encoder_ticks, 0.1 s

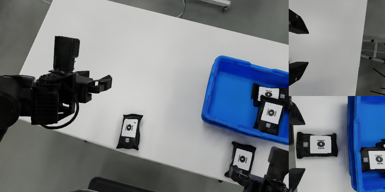R joints -4 -71 57 -117 -90 9 -44, 267 -305 111, 37 -3 -93, -6 -100 1, 86. L joints 5 29 0 -128 87 65 56, 401 201 263, 57 -13 -81, -1 -99 15, 59. Camera 152 -1 1013, 29 8 -95, 25 -97 0
1998,1237,2700,720,1022,2152,1549,86,2100,2382,2050,595,3034,2789,2680,59

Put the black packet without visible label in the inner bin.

1975,1303,2706,808,1047,2175,1579,86,2100,2382,2050,595,3034,2789,2680,59
